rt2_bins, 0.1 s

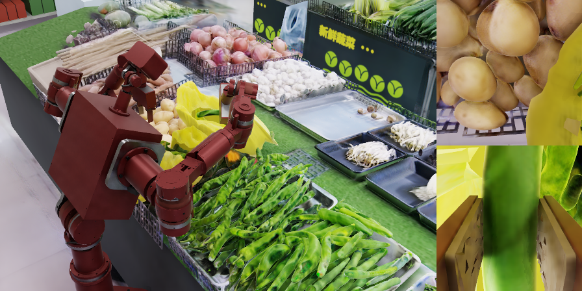R 553 147 251, 31 59 -75, -42 -62 -66, 20. L 339 406 186, 2 -1 -100, -2 -100 1, 74. Camera -503 -1267 1295, 49 67 -56, 81 -59 0

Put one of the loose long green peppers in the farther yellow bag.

0 131 129 124 130 125 124 228 128 128 128 128 128 128 0
